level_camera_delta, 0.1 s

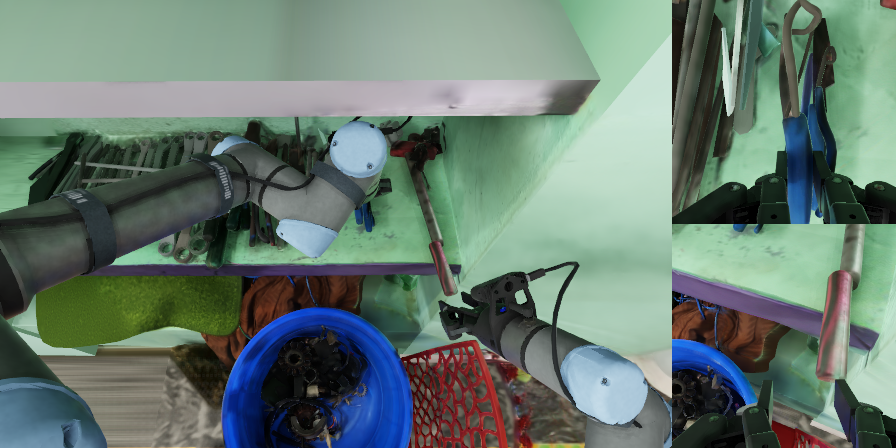R 231 684 207, -25 79 56, 93 4 37, 44. L 48 659 429, 5 93 36, 99 -9 10, 19. Camera 756, 0 87 48, 100 0 0

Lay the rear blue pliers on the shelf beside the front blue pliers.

R500500500500500500499 L565512502494507499481
